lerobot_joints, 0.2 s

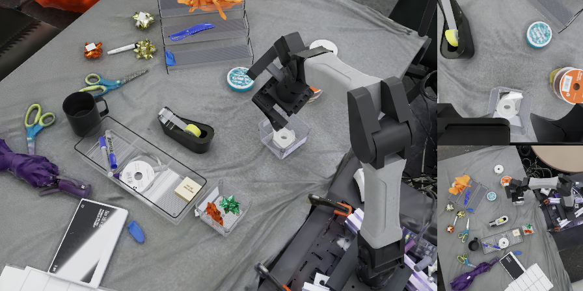R joints -32 115 86 -42 -9 -28, 357 -215 108, 35 -3 -94, -5 -100 2, 74. Camera 55 479 1151, 32 -43 -85, -80 -59 0
{"j1.pos": -31.9, "j2.pos": 115.3, "j3.pos": 85.9, "j4.pos": -42.1, "j5.pos": -9.0, "j6.pos": -27.7, "grip.pos": 100}

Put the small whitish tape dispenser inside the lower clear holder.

{"j1.pos": -31.9, "j2.pos": 109.6, "j3.pos": 87.0, "j4.pos": -51.4, "j5.pos": -9.1, "j6.pos": -27.7, "grip.pos": 100}
